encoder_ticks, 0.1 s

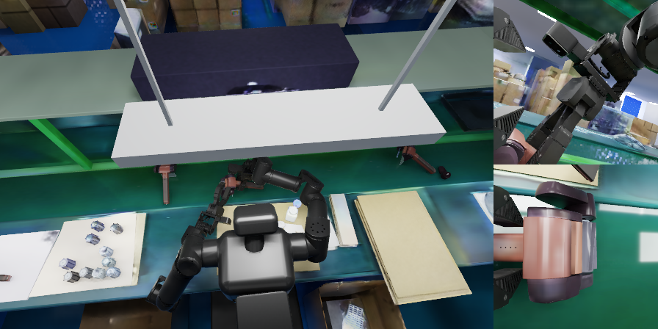R joints -63 -23 69 -99 -9 68 61, 466 44 69, 1 36 -93, 100 1 1, 52. L joints 32 32 -8 -134 -54 -1 8, 402 112 195, 90 -41 16, 2 -33 -94, 67. Camera -192 35 1347, 53 -4 -85, -9 -100 -1
1331,1792,2837,922,1940,2822,2744,52,2415,2417,1961,529,1428,2039,2142,67

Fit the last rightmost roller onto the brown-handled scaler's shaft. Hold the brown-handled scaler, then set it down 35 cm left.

1332,1790,2841,922,1941,2823,2745,68,2415,2417,1961,529,1428,2039,2142,68
